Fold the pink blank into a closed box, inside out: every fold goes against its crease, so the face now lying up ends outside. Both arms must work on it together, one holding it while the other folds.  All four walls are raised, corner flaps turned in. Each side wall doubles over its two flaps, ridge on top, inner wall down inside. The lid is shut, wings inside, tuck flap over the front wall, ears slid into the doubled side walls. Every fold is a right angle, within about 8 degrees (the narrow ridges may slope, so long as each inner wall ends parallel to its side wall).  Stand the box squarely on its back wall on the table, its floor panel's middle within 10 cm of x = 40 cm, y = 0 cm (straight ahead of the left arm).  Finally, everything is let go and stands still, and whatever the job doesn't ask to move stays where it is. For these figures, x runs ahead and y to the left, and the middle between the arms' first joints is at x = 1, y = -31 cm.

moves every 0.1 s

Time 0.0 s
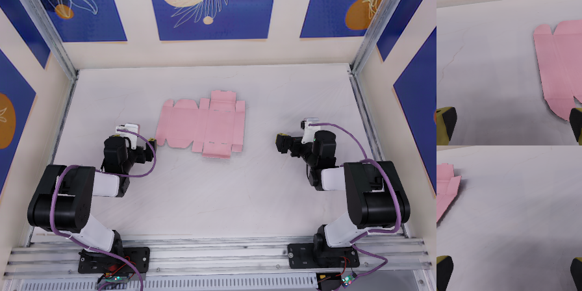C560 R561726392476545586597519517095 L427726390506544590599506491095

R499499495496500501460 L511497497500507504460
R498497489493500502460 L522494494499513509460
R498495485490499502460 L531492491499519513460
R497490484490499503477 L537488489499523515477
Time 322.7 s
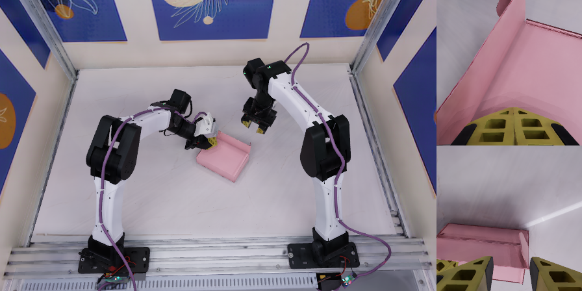C560 R525714390486599497586511450031 L495730385579561489486500401000

R509512477489501492500
R509511477489501492500
R509511477490500492500
R509507480491500493500
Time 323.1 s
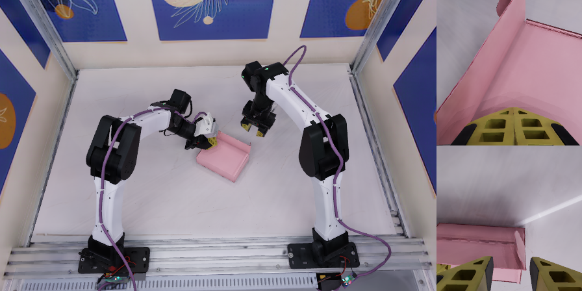C560 R525717387489599492586506449031 L495730385579561489486500401000

R509503485494500494500
R508500491496500496500
R506499495498500497500
R503499497
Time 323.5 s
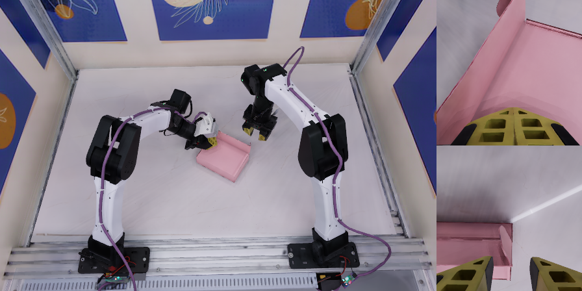C560 R527717384493599487586500449031 L495730385579561489486500401000

hold
hold
hold
hold
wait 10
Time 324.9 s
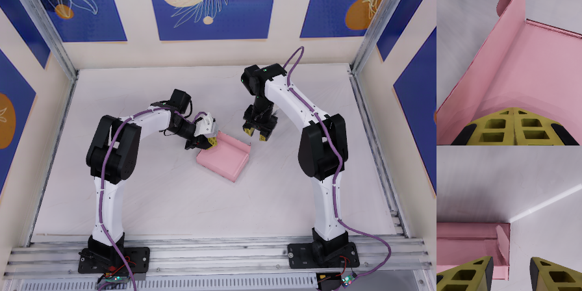C560 R527717384494599487586499449031 L495730385579561489486500401000

R499499501501500501513
R499499501501500501513
R499499501501500501507
R499500501
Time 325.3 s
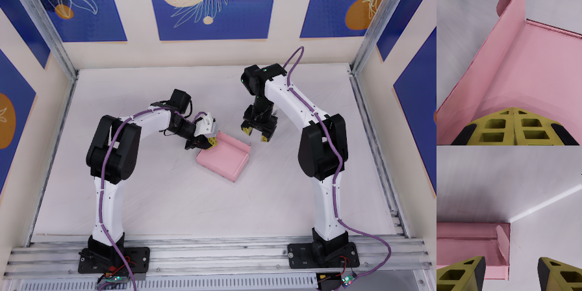C560 R527717384494599487586499449043 L495730385579561489486500401000

hold
hold
R498506501
R498513501502500500500
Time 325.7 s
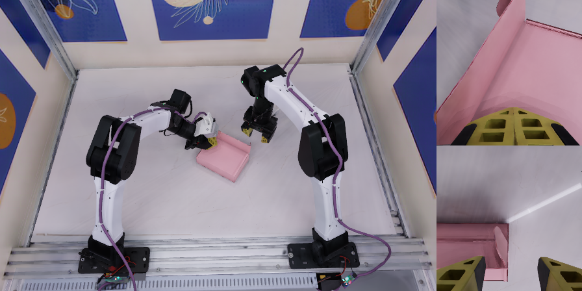C560 R527719383494599486586498449043 L495730385579561489486500401000

R497517501503500500500
R496514503505500501500
R496509506506500501500
R497502508507500501500
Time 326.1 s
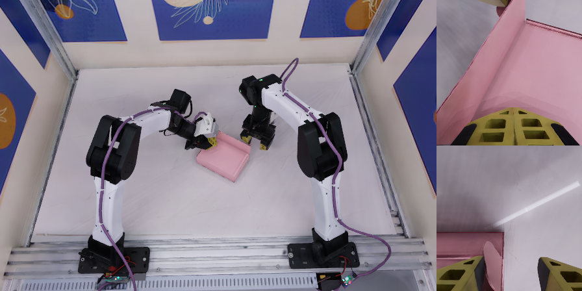C560 R527726381495599484587496450043 L495730385579561489486500401000

R497498509507501501500
R498498508506501501500
R498499506506501501500
R499499505506500500500
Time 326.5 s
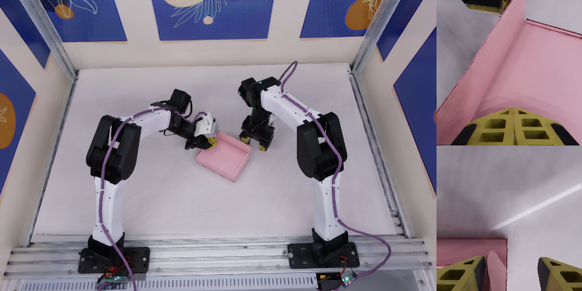C560 R527729381495599485586497450043 L495730385579561489486500401000

R499500505506500500500
R498495507506500501500
R499492508506501501500
R499490508506501501500
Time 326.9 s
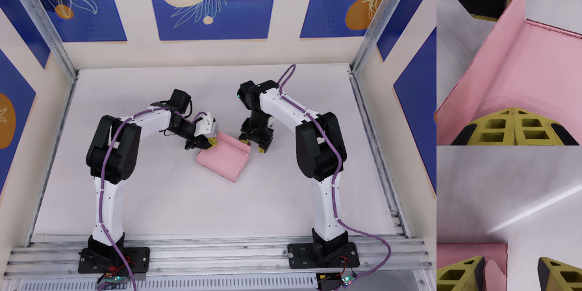C560 R526731381495599486587497450043 L495730385579561489486500401000

R500490506505501501500
R500490506505500500500
R501490505505500500500
R501491505504500500500
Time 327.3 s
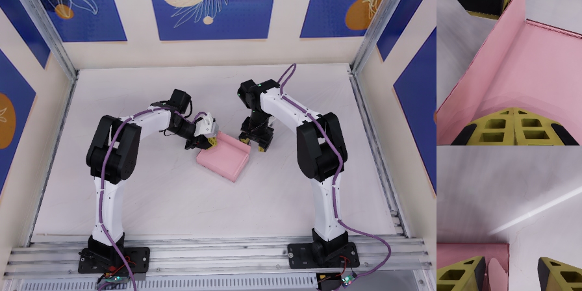C560 R526730382495599488586498450043 L495730385579561489486500401000

R500493504503500500500
R500498502
hold
hold
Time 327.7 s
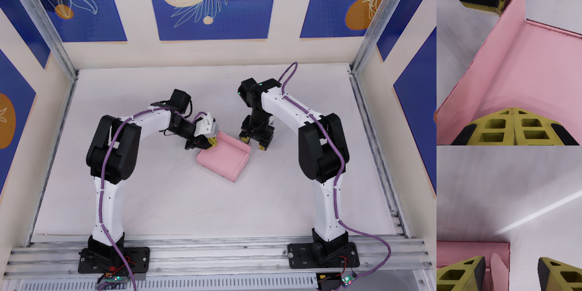C560 R526728382495599490586499450043 L495730385579561489486500401000

R499500501500500501460
R499500500500500501460
R499500501500500501477
hold
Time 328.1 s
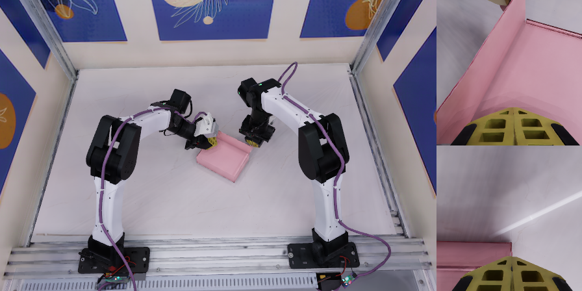C560 R526728383495599491586499450000 L495730385579561489486500401000

hold
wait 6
R500500499500500500522
R500500499500500500522
R500500499500500500516
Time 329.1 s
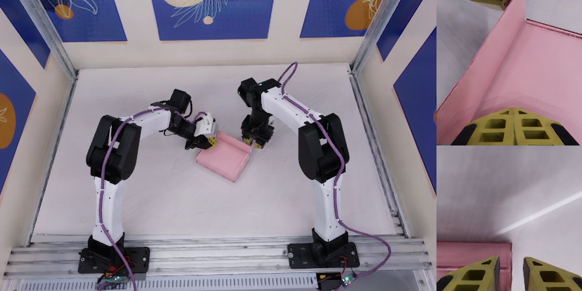C560 R526728383495599491586500450021 L495730385579561489486500401000

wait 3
R501488500
R502476501
R502465502
R503457501
